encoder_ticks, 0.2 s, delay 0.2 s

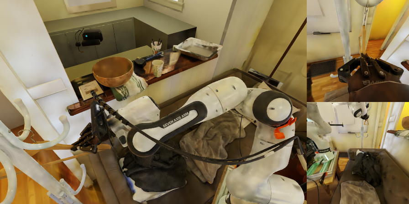R joints -65 35 97 -124 12 179 128, 643 312 514, 56 72 -40, 80 -60 3, 12. Camera 222 404 1045, 41 -60 -69, -82 -57 0
1307,2443,3157,641,2181,4084,3508,12

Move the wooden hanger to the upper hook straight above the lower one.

1308,2443,3157,642,2181,4084,3508,52
